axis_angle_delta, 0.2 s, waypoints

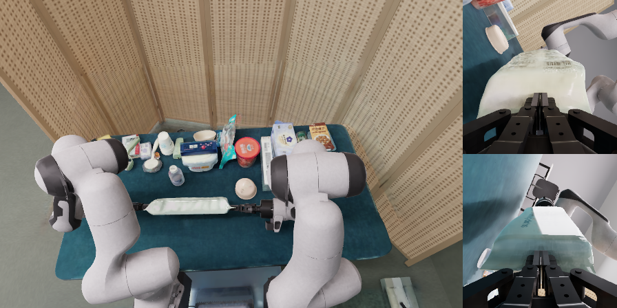R 296 -17 116, -2 100 -2, -41 2 91, 1. L 277 332 120, 5 -100 1, -43 -1 90, 1. Camera -93 -32 1136, 53 4 -84, 6 -100 0

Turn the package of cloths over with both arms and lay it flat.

right position: -0.3 -0.3 0.2; rotation: 0.07 0.99 0.11 14.0; gripper: 0.0
left position: 0.0 -1.5 -0.1; rotation: 0.02 1.00 -0.03 14.8; gripper: 0.0
